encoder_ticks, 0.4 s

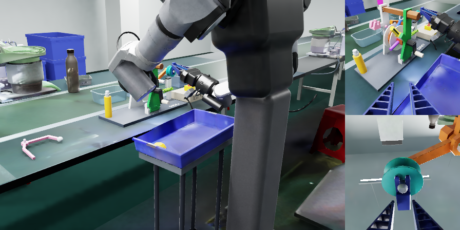R joints -8 -16 42 -80 125 56 -133, 449 -115 191, 96 5 27, -5 100 0, 27. L joints 54 71 12 -118 -6 -42 41, 243 280 204, 64 -72 -27, -74 -67 0, 24. Camera -569 1004 473, 64 -69 -33, -73 -68 1
1954,1864,2524,1136,3466,2686,532,27,2666,2851,2184,710,1981,1573,2518,24

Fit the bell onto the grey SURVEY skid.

1962,1863,2528,1129,3470,2691,532,28,2666,2851,2184,710,1981,1573,2518,25
